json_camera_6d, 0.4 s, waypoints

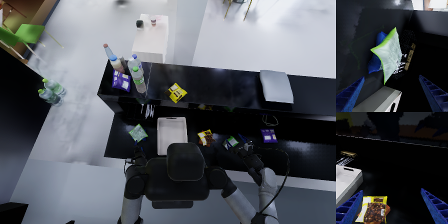R 463 180 987, -36 -73 58, 93 -32 17, 103. L -240 271 1149, -28 -58 77, -28 -71 -64, 103. Camera 1281, 1 -36 -93
{"right": {"position": [0.463, 0.180, 0.987], "rotation": [-0.064, -0.599, -0.798, 0.930, -0.325, 0.170], "gripper": 0.103}, "left": {"position": [-0.240, 0.271, 1.149], "rotation": [-0.918, 0.395, -0.038, -0.281, -0.714, -0.642], "gripper": 0.103}}

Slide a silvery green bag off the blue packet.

{"right": {"position": [0.463, 0.180, 0.987], "rotation": [-0.064, -0.599, -0.798, 0.930, -0.325, 0.170], "gripper": 0.103}, "left": {"position": [-0.241, 0.269, 1.156], "rotation": [-0.914, 0.405, -0.033, -0.287, -0.700, -0.654], "gripper": 0.097}}
